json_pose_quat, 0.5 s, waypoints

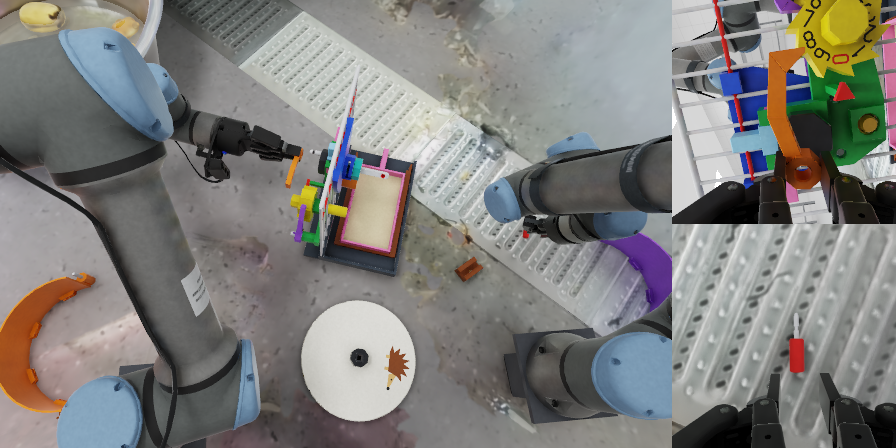R 316 -454 72, 24 -10 -97, -37 -93 0, 28. L 484 111 212, -32 -95 -3, 16 -2 -99, 24. Camera 43 84 973, 34 -6 -94, -8 -100 3
{"right": {"position": [0.316, -0.454, 0.072], "rotation": [0.024, 0.973, -0.187, 0.130], "gripper": 0.028}, "left": {"position": [0.484, 0.111, 0.212], "rotation": [0.061, -0.173, -0.697, 0.694], "gripper": 0.024}}

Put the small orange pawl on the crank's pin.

{"right": {"position": [0.316, -0.455, 0.072], "gripper": 0.029}, "left": {"position": [0.491, 0.103, 0.216], "rotation": [0.056, -0.157, -0.686, 0.708], "gripper": 0.000}}
